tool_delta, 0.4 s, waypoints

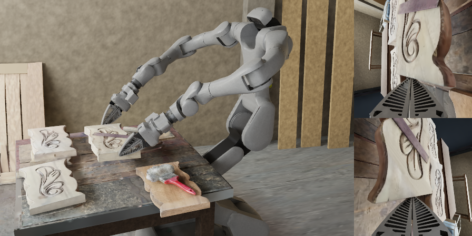R -353 727 1900, -59 65 -47, -63 -74 -23, 0. L -225 723 1565, -80 58 -12, 55 81 20, 0. Camera 821, 0 34 94, 100 0 0

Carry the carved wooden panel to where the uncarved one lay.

R500455465 L532549469500504501500
